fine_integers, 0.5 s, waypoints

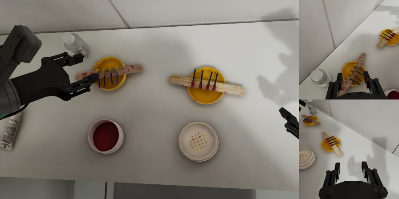R 290 -286 91, 65 65 -40, 71 -70 1, 47. L 361 84 77, 48 -62 -62, -75 -66 8, 46. Camera 154 -199 715, 22 23 -95, 4 -97 -23
29030,-28648,9132,-21413,-9072,-14135,4661,36076,8387,7675,23032,-9834,10621,4622

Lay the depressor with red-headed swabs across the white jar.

30335,-26379,7834,-20191,-11302,-12477,3530,36674,1515,7351,22087,-15015,7730,3444
